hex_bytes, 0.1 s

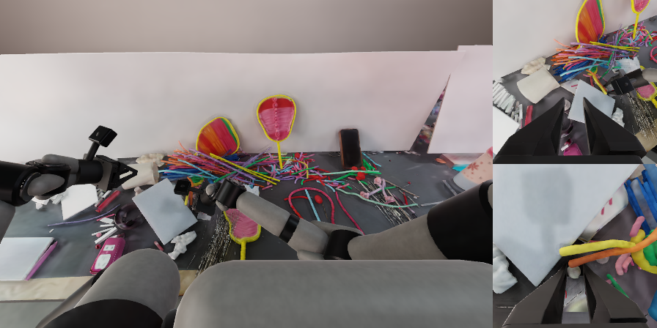R -178 578 354, -58 80 11, 8 -8 99, 26. L -333 388 354, 31 69 65, 91 -1 -42, 30. Base. Camera 592, 0 71 70, 100 0 0

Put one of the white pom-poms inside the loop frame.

800800800800800800C4D800800800800800800AAE800800800
